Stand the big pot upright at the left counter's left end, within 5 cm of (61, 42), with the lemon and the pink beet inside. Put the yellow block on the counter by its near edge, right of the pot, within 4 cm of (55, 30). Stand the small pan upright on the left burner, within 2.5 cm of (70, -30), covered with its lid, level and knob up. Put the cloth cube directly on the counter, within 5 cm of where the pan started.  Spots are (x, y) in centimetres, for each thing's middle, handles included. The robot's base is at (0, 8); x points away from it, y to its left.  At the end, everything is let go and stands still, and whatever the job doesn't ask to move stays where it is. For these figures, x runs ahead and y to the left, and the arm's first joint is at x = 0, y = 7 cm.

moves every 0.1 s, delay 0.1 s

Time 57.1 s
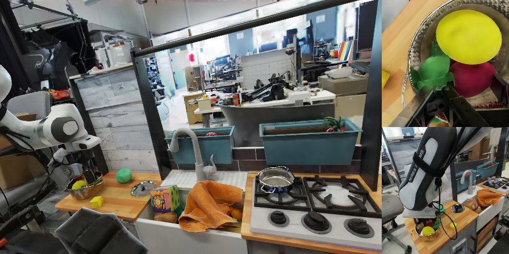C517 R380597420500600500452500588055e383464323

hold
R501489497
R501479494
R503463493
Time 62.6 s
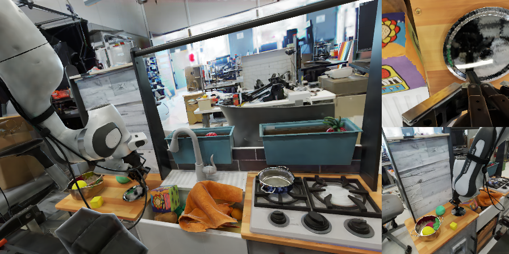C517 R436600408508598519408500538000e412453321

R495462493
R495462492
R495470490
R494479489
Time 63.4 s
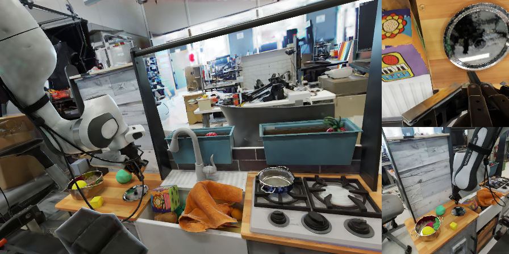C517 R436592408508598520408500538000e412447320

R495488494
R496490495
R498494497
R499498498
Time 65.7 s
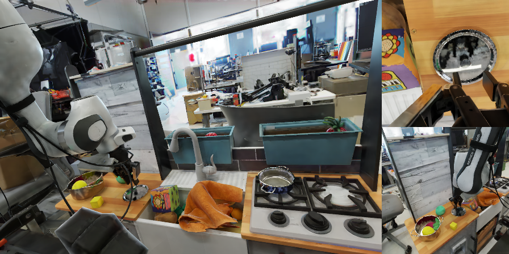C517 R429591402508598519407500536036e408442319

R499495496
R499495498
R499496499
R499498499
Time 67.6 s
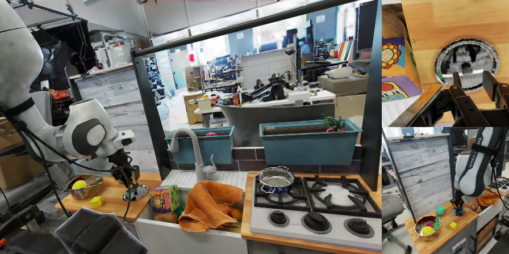C517 R428595400508598519408500538036e408444319

R503517509
R503510509
R503506508
R503504507
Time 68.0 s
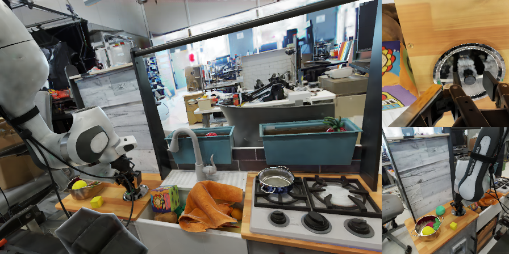C517 R429599400508598519407500538036e408448321

R503504505
R503504505
R503504504
R502504503
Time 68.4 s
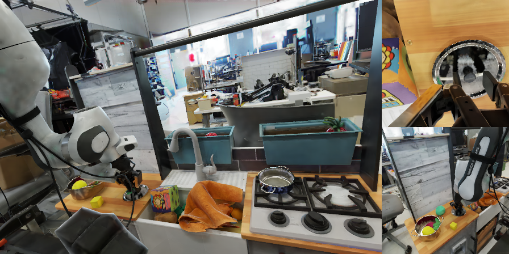C517 R429599401508598520407500538036e408449321

R501503502500500500464
R500502501499500500464
R499501500499500500467
R498502498499500500478
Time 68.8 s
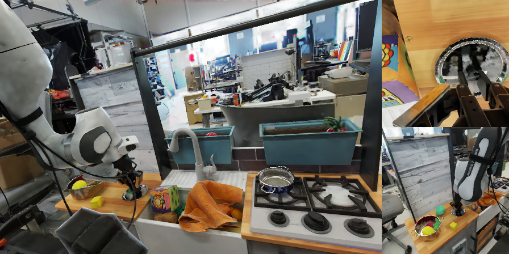C517 R430600403508598520408499538019e409450321

R498495494499500500484
R497487491499500500484
R497476491498500500484
R497465491
R497462490
R497463489
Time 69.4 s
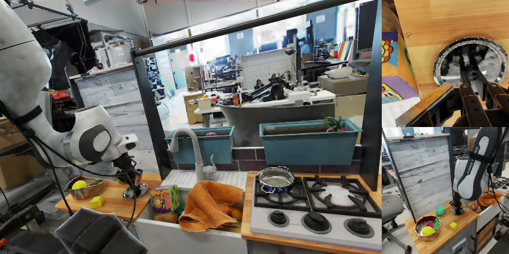C517 R430597403508597521408499538016e409449321

R497471487
R497479486497499500490
R497485486497499500490
R497488486497499500490
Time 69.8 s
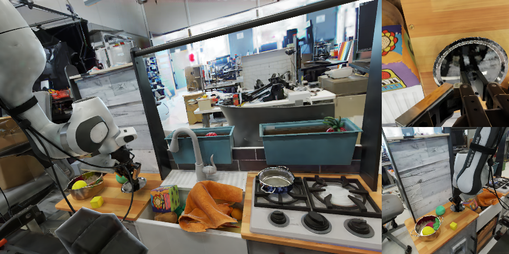C517 R430592404508597521408499539016e409444319

R497489488
R497488489
R497488491
R498490493
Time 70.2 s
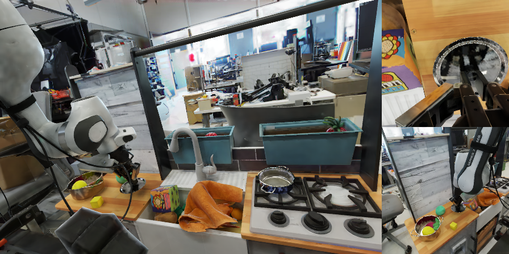C517 R429592402508598520408499538016e409443319

R499494495
R500498497
R502502499
R502503501
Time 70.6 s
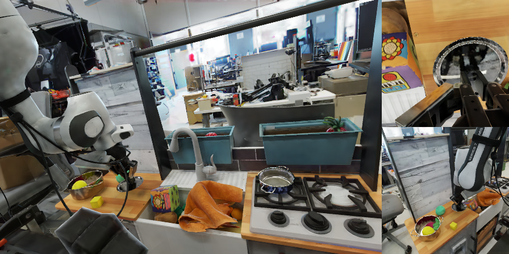C517 R428588400507598519408499538016e408439318

R503503502
R502503503
R502503503
R501503503
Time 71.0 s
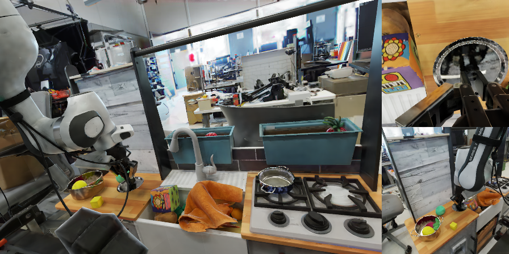C517 R429588400507598518407500538016e408439318

R500503503
R500503503
R500503503
R501503503
R501502504
R501502504
R501501503
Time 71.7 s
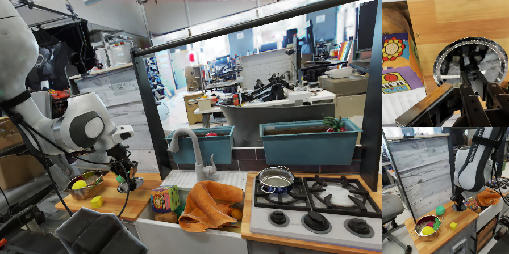C517 R429589400508598518407500538016e408440318

hold
hold
hold
hold
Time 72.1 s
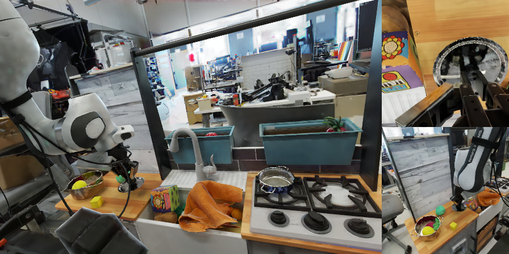C517 R429589400508598519407500537016e408440318

hold
R510497495500502500490
R520495490
R541491479500505500490
R558487469501507501490
R573482459501508501490
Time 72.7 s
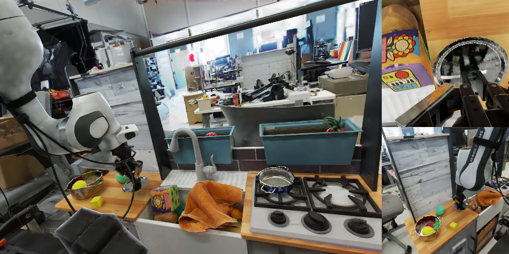C517 R436589399509598519408501540016e411440317

R580477453500509501490
R580474454500509502490
R577473457500509503490
R575474462501509503490
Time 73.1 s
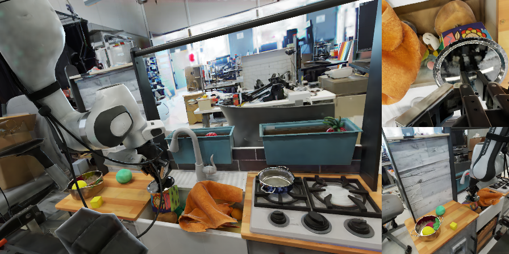C517 R463586387513598518413502549016e423437312

R575477465500509503490
R576480469500509503490
R577483475499509503490
R580485482500509504490
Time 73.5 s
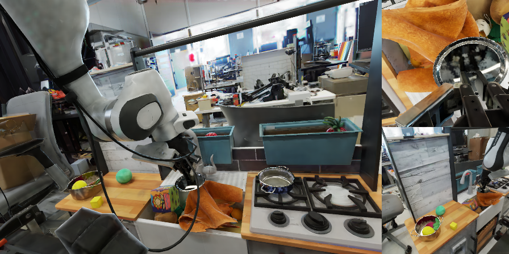C517 R490581377515597517418502558016e436435305

R582488488500509504490
R585493494501509503490
R588498498501509503490
R587503504501509503490
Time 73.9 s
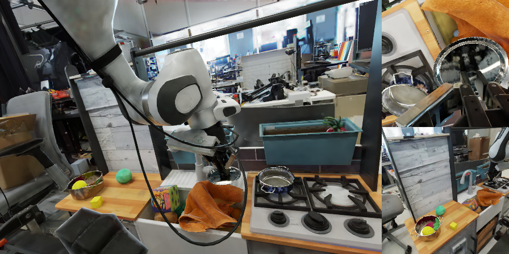C517 R516576370516597515425502566016e446438299

R587506508501508503490
R578510511501507502490
R570514512502505502490
R548520511502503502490
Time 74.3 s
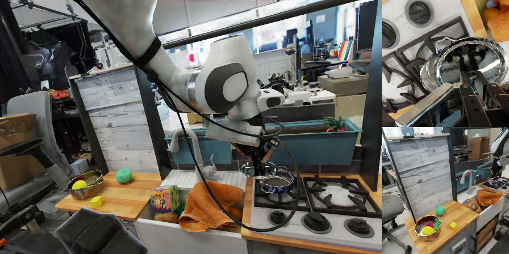C517 R538575369516598514430502572016e454447296

R531524509
R513524507
R503521504
R499513503
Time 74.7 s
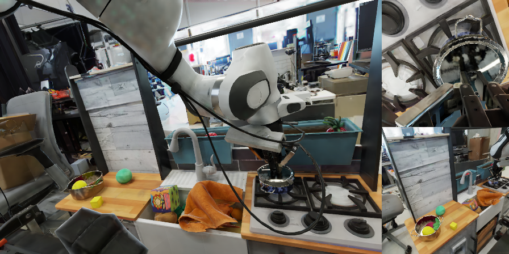C517 R550580369517598514432501573016e458461296

R499505503
R501499504
R500499503
R500500503
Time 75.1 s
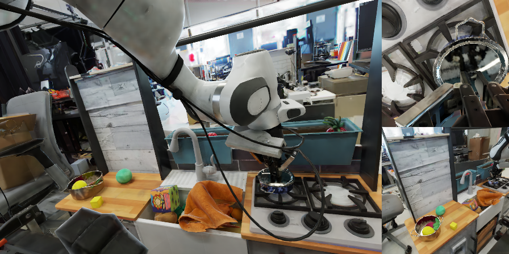C517 R550584369517598514432501573016e459464296

R499500502
hold
hold
hold
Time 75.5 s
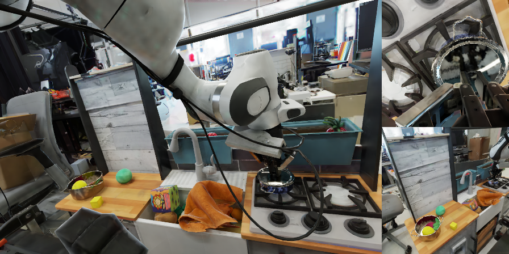C517 R550584370516598515432500573016e459465296

hold
hold
hold
hold
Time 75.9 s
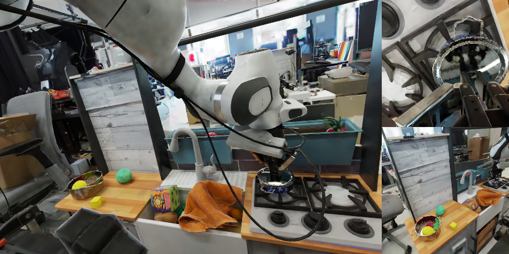C517 R550584370515598515432499573016e459465295

hold
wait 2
R500500500499500499520
R500499500499500499520
R500499500499500499520
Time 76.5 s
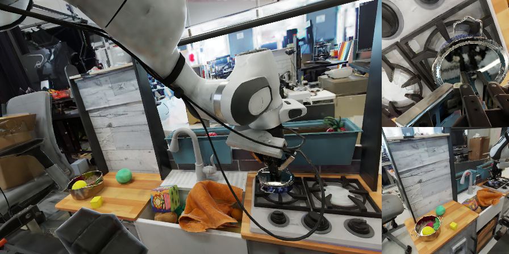C517 R550584370515598515432499573020e459465295

R500499500499500499511
R497490498
R495481496
R484474497499499500500
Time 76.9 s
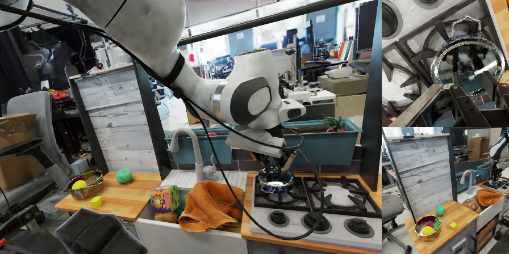C517 R549583371515598515432499573036e459464296

R471470497498497500500
R448474498496493501540
R429479500494489501540
R414484500493486501540
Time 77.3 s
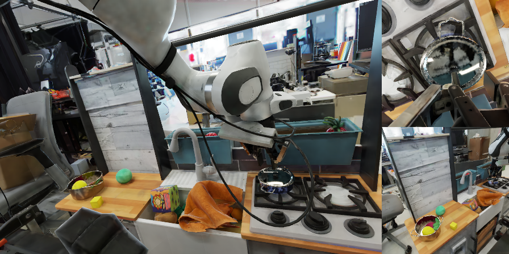C517 R543578373514598515429499571043e456457297

R406487500493485501540
R405488498492484501531
R406488497492484500522
R408489498493484500512
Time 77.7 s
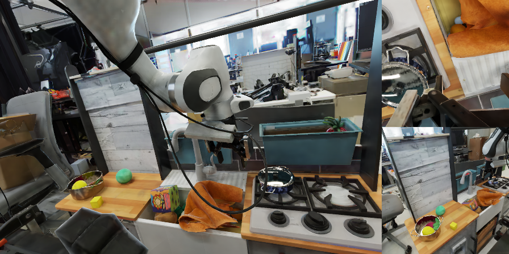C517 R518577379509599510419501559081e447445302

R410490500493484500500
R412493502494485500500
R413494504494486499500
R414497507494487499500
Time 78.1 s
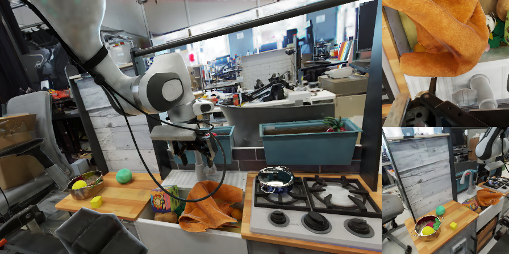C517 R491577384505600505410503544089e437438306

R415499509494487499500
R426505507495489500500
R436511504495490500500
R459514498496494500500
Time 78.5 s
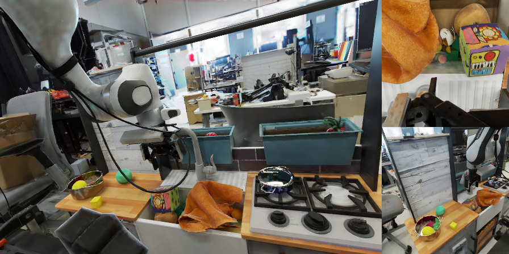C517 R466579391504600501405504530089e427436311

R478516495497498499500
R493513493
R500508494
R502503497
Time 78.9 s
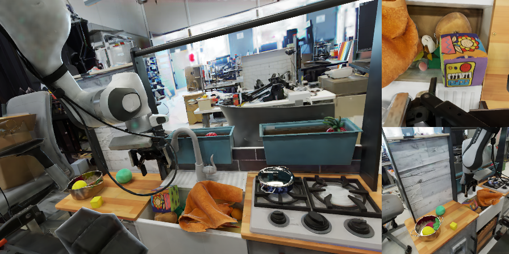C517 R457583390503600498403504526089e424437313

R503500499
R503500499
R502500499
hold
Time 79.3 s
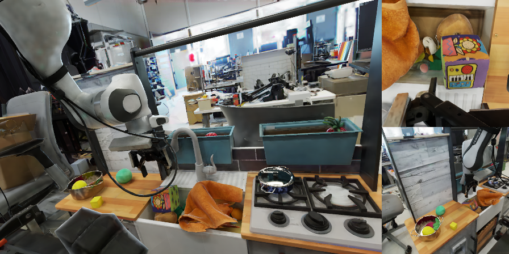C517 R457584390504600498404505526089e424438313

hold
hold
hold
hold
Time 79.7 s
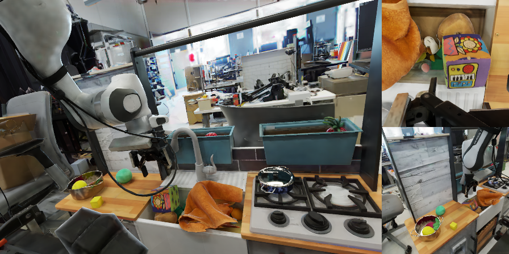C517 R458583390505600498404505527089e424438313

hold
R499501498
R499500498
hold
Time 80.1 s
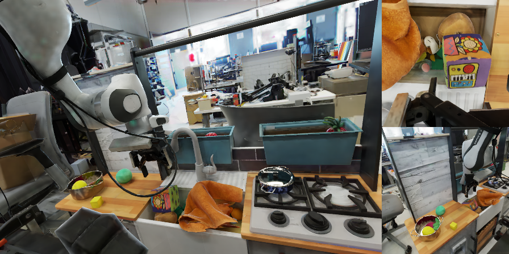C517 R458584390505600498404505527089e424438313

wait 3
R501508503
R503517505
R503531505
R503543506
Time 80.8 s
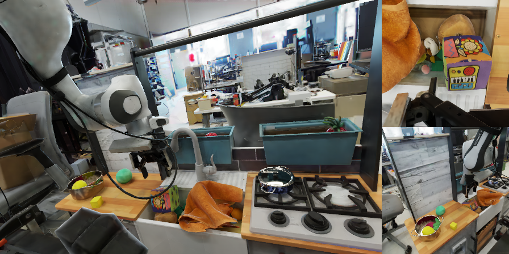C517 R458585389505600498404505527089e424439313

R503547507
R503547507
R503537508
R504527509
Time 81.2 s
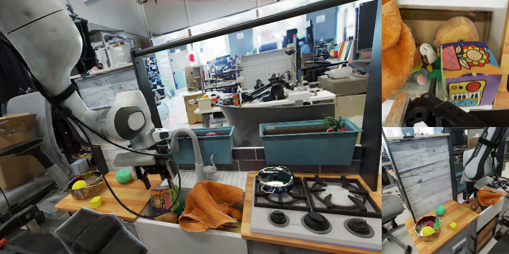C517 R457597388504600497404505527089e425447316

R504516508
R503508507
R503504506
R503502506
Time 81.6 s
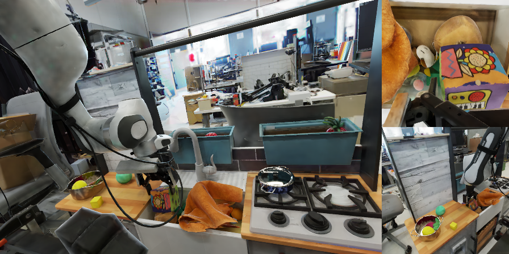C517 R457601389505600498404505527089e426451317

R503503506501500500460
R503503505501500500460
R502504504500500500460
R501504503500500500460
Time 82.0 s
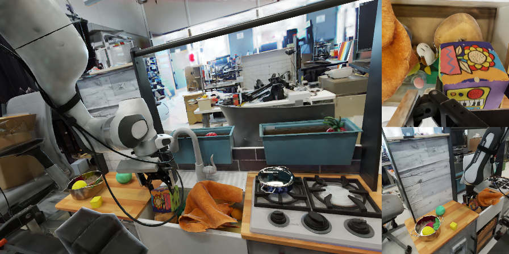C517 R458601389505600498404505527071e426452317

R501504502500500500460
R501503502500500500460
R499493499500500500460
R498483496
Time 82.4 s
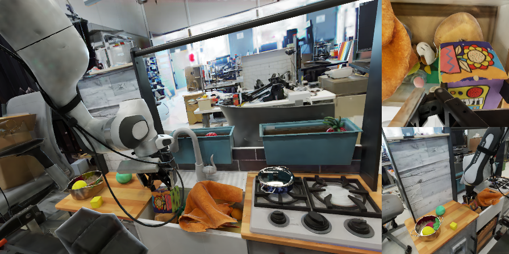C517 R458602390505600498404505527065e426452317

R498463495
R498443495
R497423494
R497408494
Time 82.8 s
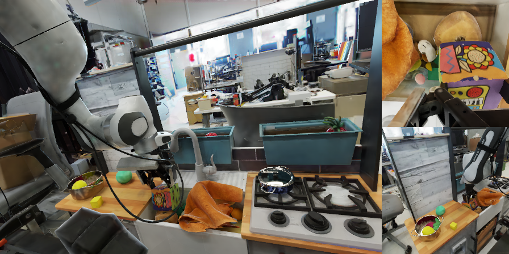C517 R458599390505600499404505527065e426450317

R495408489
R492415483
R489436478497499502490
R487454477497499502490
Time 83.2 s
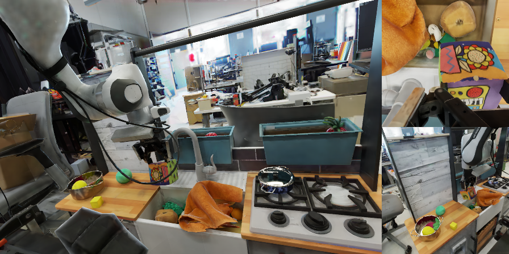C517 R461577394506600501404506528065e424435312

R487472478497499502490
R488484479497499502490
R489489481497499502490
R489490482497499502490
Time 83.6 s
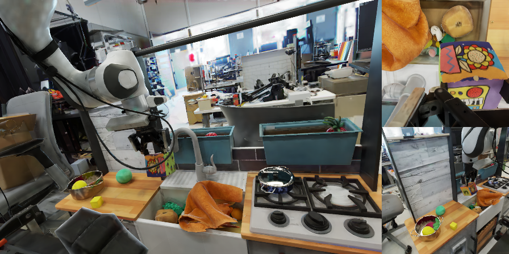C517 R460568393506600500404506528065e423428308

R490489484498499502490
R491489486
R492491489
R495495492
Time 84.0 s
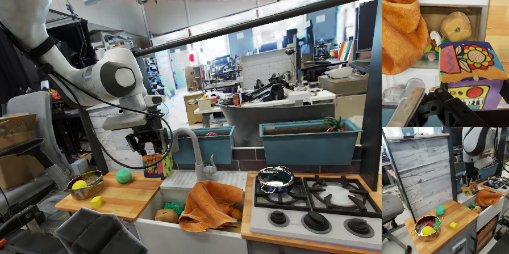C517 R459567391505600499404505527065e422427307

R497499496
R499502499
R501503502
R501503503
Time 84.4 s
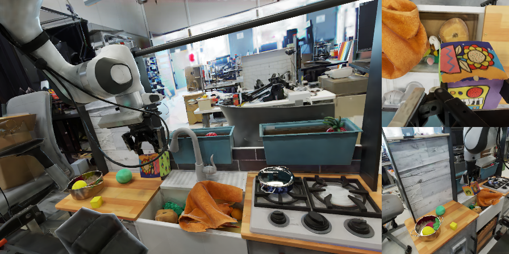C517 R457565388504600498404505527065e422424305

R502503504
R502503504
R502503504
R502503504
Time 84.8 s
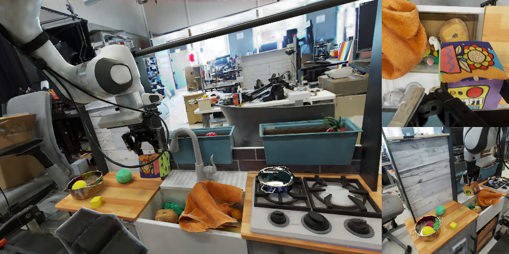C517 R457565388504600498404504527065e422424305

R502503504
R502503504
R502502504
R502502503
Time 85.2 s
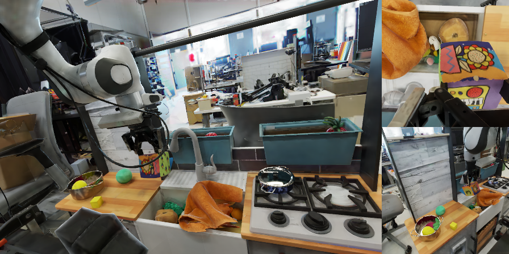C517 R457565388504600498404504527065e422424306

R501502502
hold
hold
hold
